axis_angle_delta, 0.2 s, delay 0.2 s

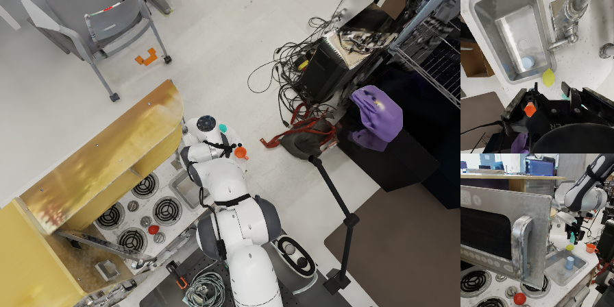R 633 -291 138, 0 0 -100, 97 -24 0, 63. Camera 284 -105 1478, 21 -17 -96, -64 -77 0

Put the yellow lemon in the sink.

position: 0.3 -0.3 -4.8; rotation: -0.08 -0.09 -0.99 3.2; gripper: 6.3
